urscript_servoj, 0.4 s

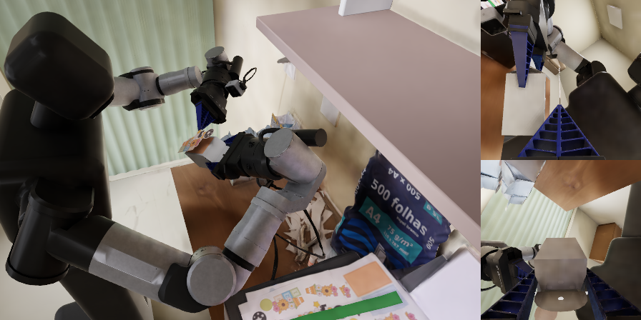R joints -67 -46 21 -82 -120 97 6, 337 -26 239, -32 76 -56, -75 -56 -34, 62. L joints -56 45 -19 -74 142 97 108, 320 44 280, -45 -89 -4, -53 23 82, 1. Camera 189 -627 816, 24 68 -69, 94 -34 0
servoj([-1.1616, -0.7950, 0.3674, -1.4308, -2.1017, 1.6935, 0.1044]) # right
rq_move(103) # right
servoj([-0.9831, 0.7850, -0.3321, -1.2955, 2.4794, 1.6951, 1.8817]) # left
rq_move(252) # left

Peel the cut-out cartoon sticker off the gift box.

servoj([-1.2253, -0.8134, 0.4665, -1.3732, -2.1607, 1.6975, -0.0121]) # right
rq_move(109) # right
servoj([-1.0143, 0.8617, -0.3972, -1.3709, 2.4828, 1.6428, 1.8961]) # left
rq_move(255) # left
